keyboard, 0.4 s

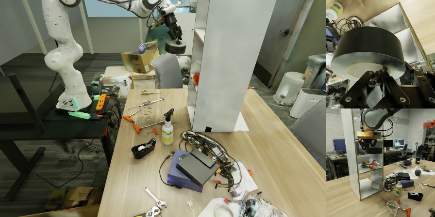R 103 323 1134, 44 87 -24, 48 1 88, 32. Camera 872, 0 59 80, 100 0 0

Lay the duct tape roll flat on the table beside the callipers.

> d4 f46 w1 i1 e5 j1 x32
